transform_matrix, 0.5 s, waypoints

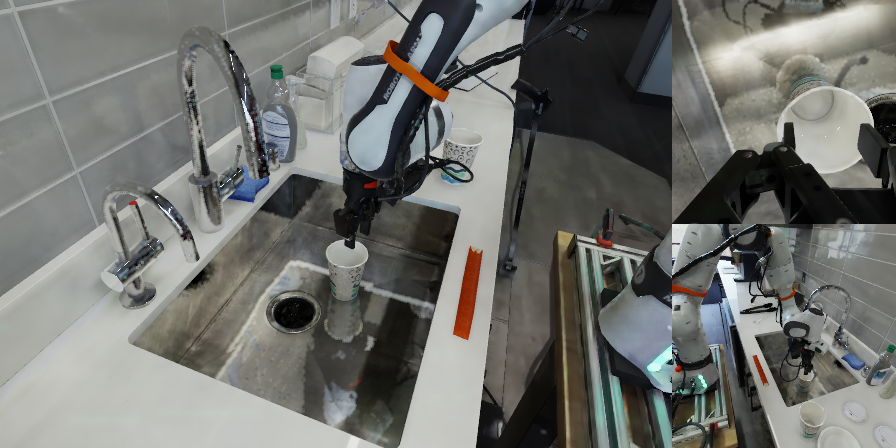R 489 -77 163, -1 0 -100, 25 97 0, 52. Camera 307 547 693, 27 -74 -61, -93 -38 4
matrix: -0.967 0.255 -0.012 0.489 0.255 0.967 0.001 -0.077 0.011 -0.002 -1.000 0.163; gripper: 0.052

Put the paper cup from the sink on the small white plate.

matrix: -0.962 0.275 -0.005 0.502 0.275 0.962 -0.001 -0.074 0.005 -0.002 -1.000 0.151; gripper: 0.051
